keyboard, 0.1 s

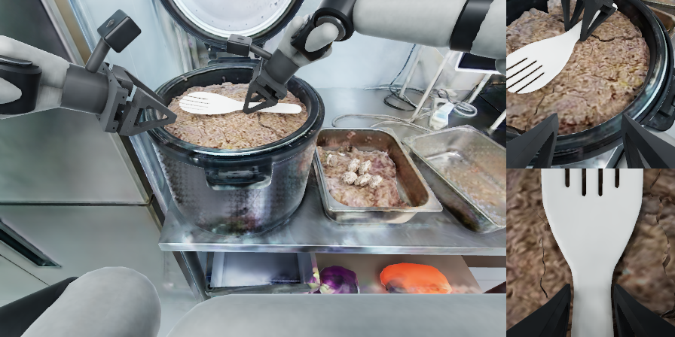R -9 296 488, -59 81 6, 10 0 99, 36. L -148 226 357, 67 57 48, 57 1 -82, 53. Base. Camera 571, 0 71 70, 100 0 0

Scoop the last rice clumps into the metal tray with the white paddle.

R> w1 x13
